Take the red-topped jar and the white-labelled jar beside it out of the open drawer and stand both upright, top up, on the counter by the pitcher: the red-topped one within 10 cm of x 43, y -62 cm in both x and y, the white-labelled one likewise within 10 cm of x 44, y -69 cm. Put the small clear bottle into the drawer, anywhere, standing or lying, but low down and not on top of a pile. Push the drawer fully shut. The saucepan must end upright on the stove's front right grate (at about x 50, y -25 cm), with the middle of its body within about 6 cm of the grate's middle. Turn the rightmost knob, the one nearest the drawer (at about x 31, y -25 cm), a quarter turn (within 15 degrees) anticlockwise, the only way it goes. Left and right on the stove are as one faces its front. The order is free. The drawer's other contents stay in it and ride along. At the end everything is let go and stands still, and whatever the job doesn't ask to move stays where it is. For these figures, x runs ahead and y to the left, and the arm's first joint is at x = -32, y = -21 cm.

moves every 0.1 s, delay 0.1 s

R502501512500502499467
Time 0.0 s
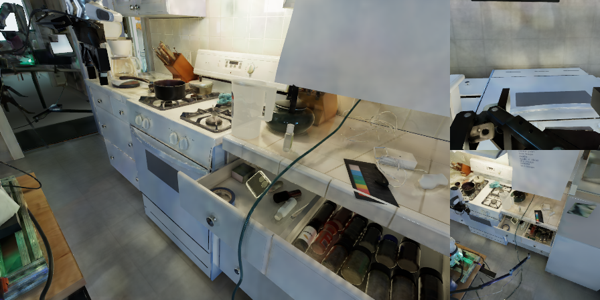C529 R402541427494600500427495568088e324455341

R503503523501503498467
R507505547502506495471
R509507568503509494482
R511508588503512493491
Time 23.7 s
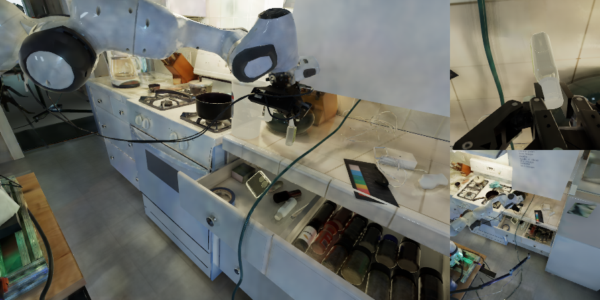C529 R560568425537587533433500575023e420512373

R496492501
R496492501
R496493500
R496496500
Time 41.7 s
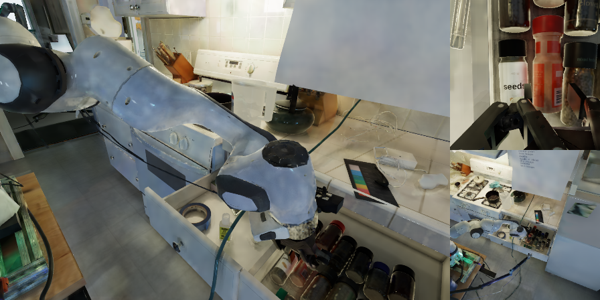C529 R551627335529595512573486433044e424524354

R512519502
R510513501
R508509500
R506507499500501500518
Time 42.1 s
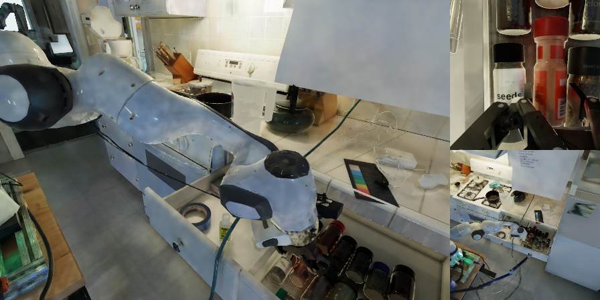C529 R553631336529595512573486433044e424531354

R504506500500501500518
R503506499500502500514
R502506499500502500505
R501506500
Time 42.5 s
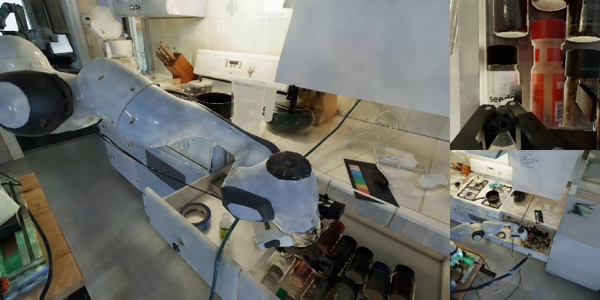C529 R554631336530595512573486433062e424533353

R500505500
R500504500
R499503500
R499502500
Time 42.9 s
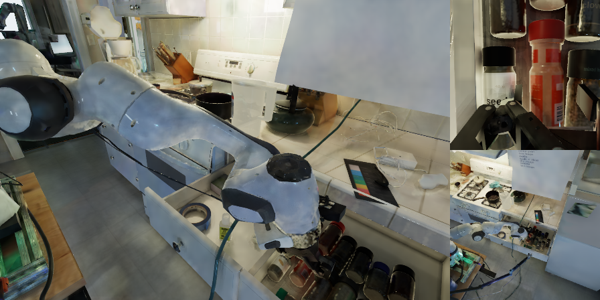C529 R555632336530595512572486432062e424534353

R498502500
R498502500
R499505501500500501482
R500509501500500501482
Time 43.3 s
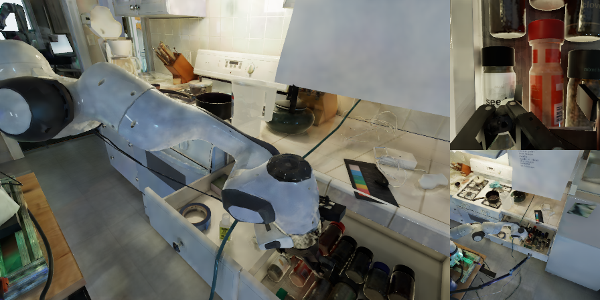C529 R555632336530595512572486432060e424535352

R501508501499500500486
R503504500
R503501501500500500460
R502499501500500500460
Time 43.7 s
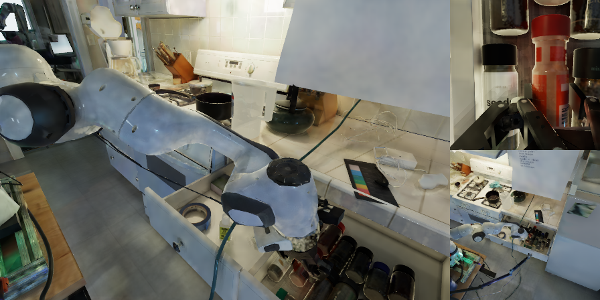C529 R554635336529595512572486432042e424537352

R503497501500500500460
R503496500500500499464
R503496499500500499464
R502496499500500499464
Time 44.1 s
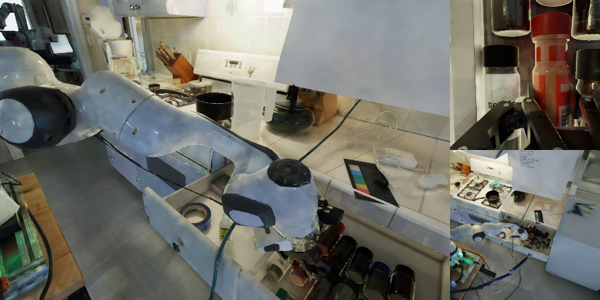C529 R554636336529595512572487432036e424538352

R502496499
R502496499
R502496499
R502496499
R499488498
R495480498
R491467496
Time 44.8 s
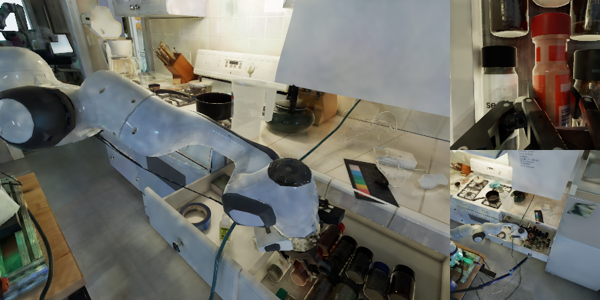C529 R555635336529595512572486432036e424537352

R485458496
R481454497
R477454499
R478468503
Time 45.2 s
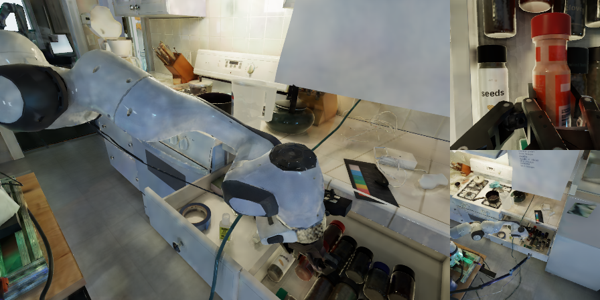C529 R555624333530595511571485431036e424529352

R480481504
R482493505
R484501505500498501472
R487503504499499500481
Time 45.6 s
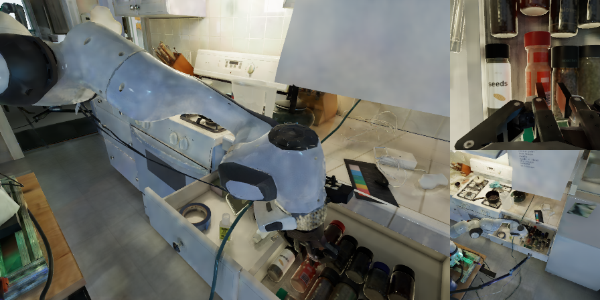C529 R553618333529595512572486431015e423519353

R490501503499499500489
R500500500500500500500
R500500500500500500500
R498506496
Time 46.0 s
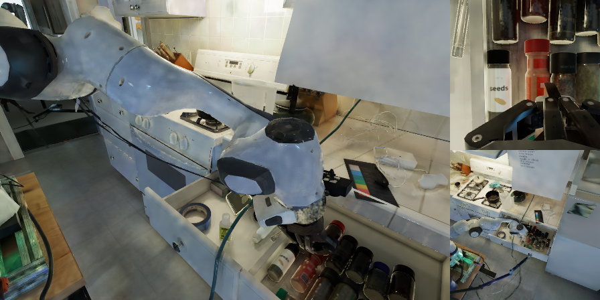C529 R554614335532594512572484432000e423517354

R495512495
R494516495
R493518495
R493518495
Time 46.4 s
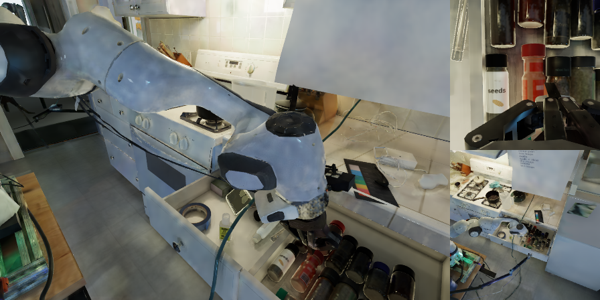C529 R555612335533594512572483433000e422517354

R490525493500501503540
R487531490499500504540
R486535488499500504540
R487536488499500504531
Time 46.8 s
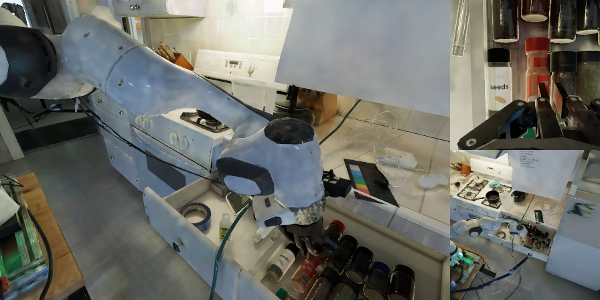C529 R553616334531594512572485433018e423517354

R489533488500500503522
R490529488500500503512
R494521490
R497514493
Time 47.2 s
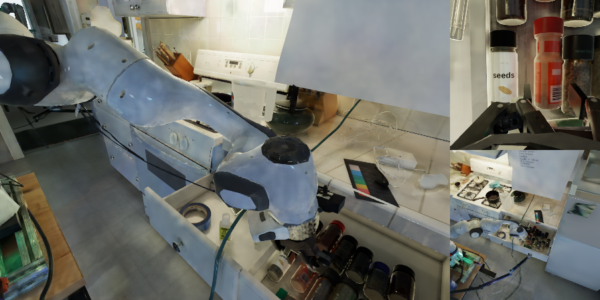C529 R550623332528595511573486433045e423520354

R500509496
R501507497
R501507497
R501507497
R501507497
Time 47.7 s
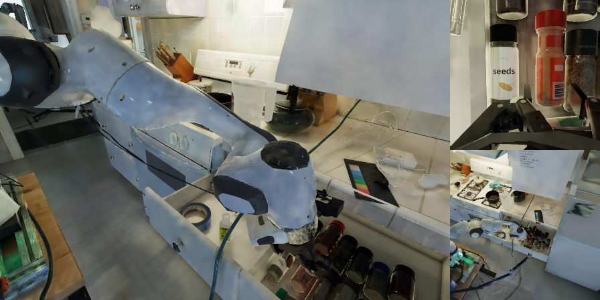C529 R549625331527596511573487433045e423521353

R502505497
R502503498
R502501500
R501500501
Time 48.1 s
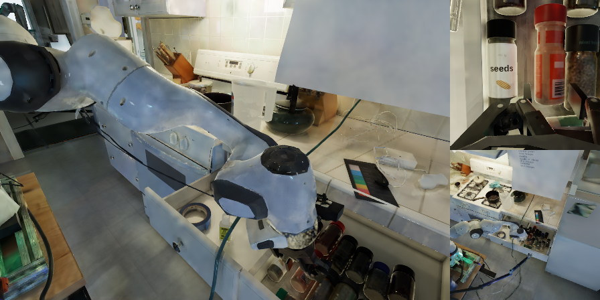C529 R549627330527596511573487433045e423522353

R501499502
R500499502
R499499502
R498500502
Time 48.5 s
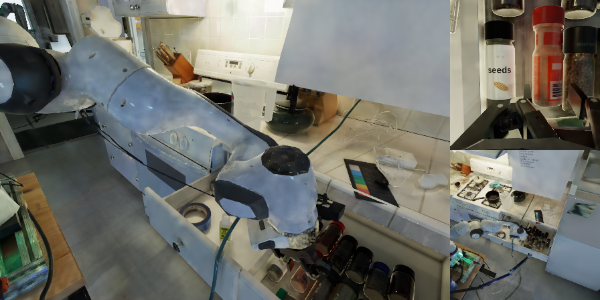C529 R549627330528595511573487433045e423523353

R498500501
R498500501
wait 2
R503501502
R508503504500500499500
R510506505
R511509505
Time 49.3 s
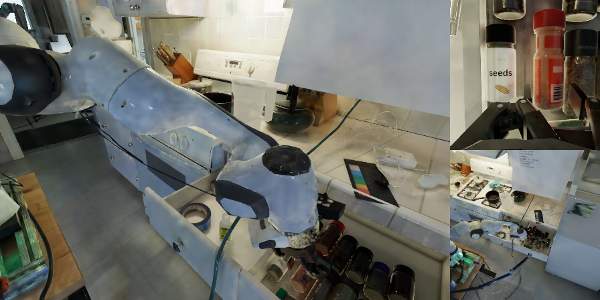C529 R550627331528595512573487433045e423524353

R510513504
R509514502
R507511501
R506510501
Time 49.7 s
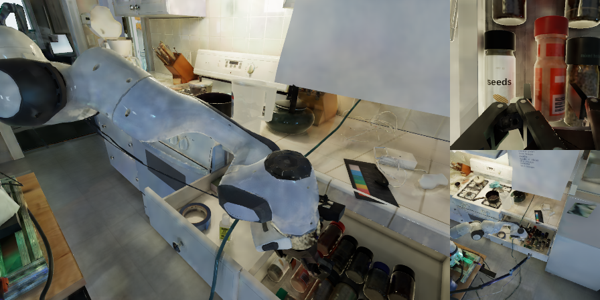C529 R552630333529595512574486434045e424528352

R505509501
R505508502
R504508502
R504509502
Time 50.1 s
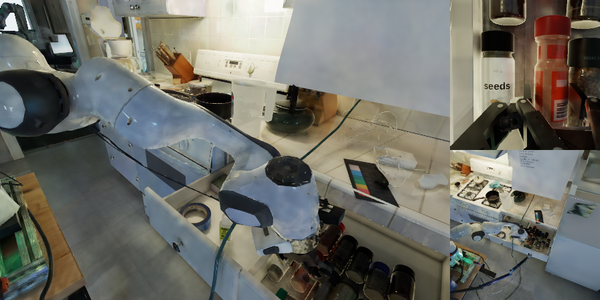C529 R553632333529595512574486434045e424532352

R504508502
R503506501
R503504501
R502502500500502500460
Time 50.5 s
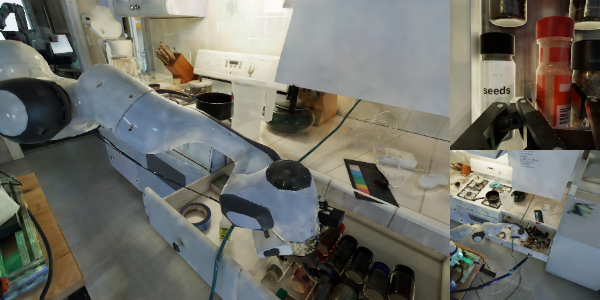C529 R553634334529595513574486434045e424535351

R501501500500502500460
R501501500500502501460
R501501500499502501462
R501501500499502501463
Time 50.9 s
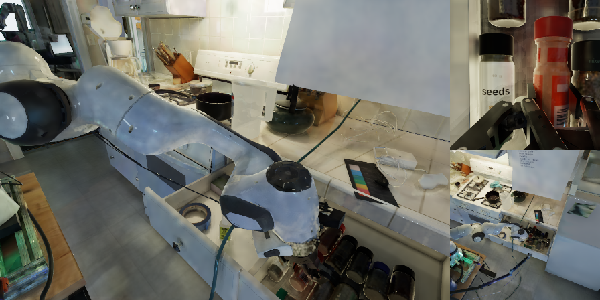C529 R554634334529595513573486433037e424536351

R500501500499501500463
hold
hold
hold
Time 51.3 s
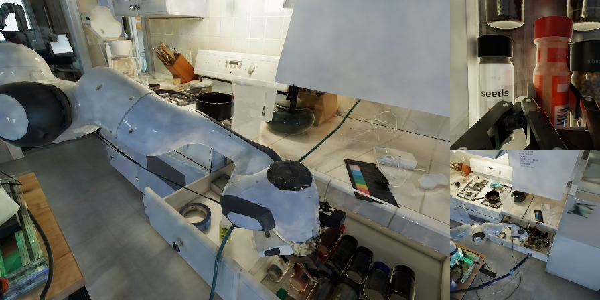C529 R554634333529595512573486433037e424536351

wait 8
R498495499
R496490499
R493483498
R491476497
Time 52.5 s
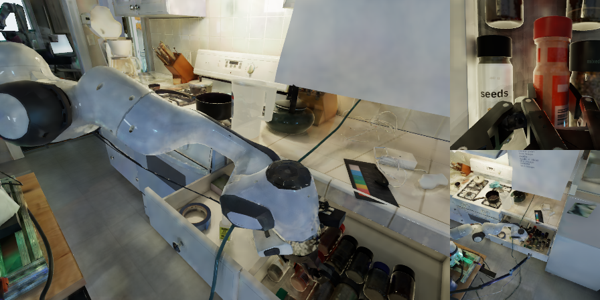C529 R554634333530595512572486432037e424535351

R489466497
R487457496
R485452497
R484451497
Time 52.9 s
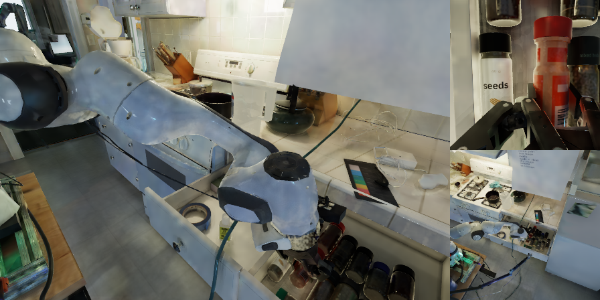C529 R552629332530595511571485432037e424528352

R485462498
R488474499
R490485499
R493491499
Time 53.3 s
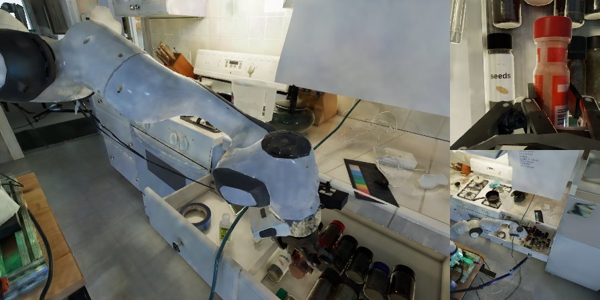C529 R550620332529595511572486432037e423518353

R496492498
R498490498
R499489498
R500490499
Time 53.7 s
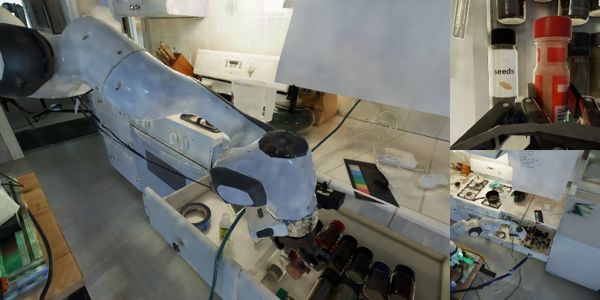C529 R549620332529595511572486432037e422516354

R500493500
R500498500
hold
R500503500
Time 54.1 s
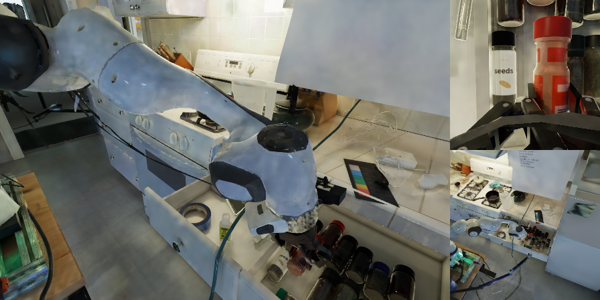C529 R549617332530595512573486433037e422514354

R501503500
R502502500
R502501500
R502501500
R502502500
R502502500
R502502499
R501490501502500499490
R501478502503500497490
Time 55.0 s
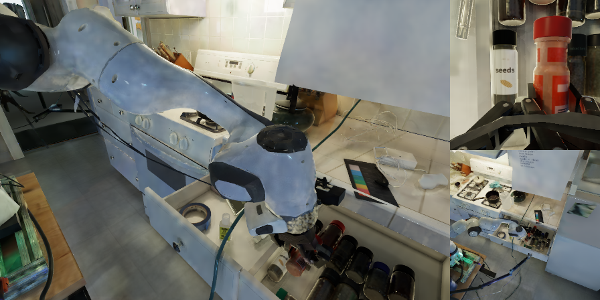C529 R548618332529595512573486433037e422513354

R500454504506500495490
R497432506509499492490
R492414508512499490490
R487405511514498489490
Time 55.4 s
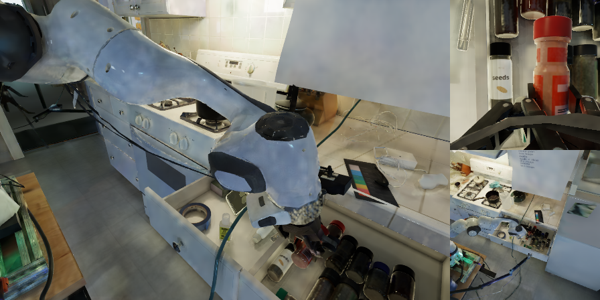C529 R551607332535592516571485432037e420508353

R483406521517498487490
R481411532519497486490
R480428549521497484490
R481442561522497482490
